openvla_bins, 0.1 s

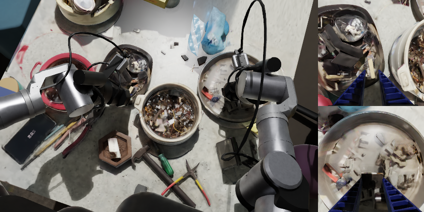R 248 -50 1153, -7 -8 99, 98 -19 5, 43. L -101 -42 1130, 43 -4 90, 79 50 -35, 29. Camera 1126, 0 -26 -96

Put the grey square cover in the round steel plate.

128 128 128 128 128 128 79 128 128 130 128 128 128 72
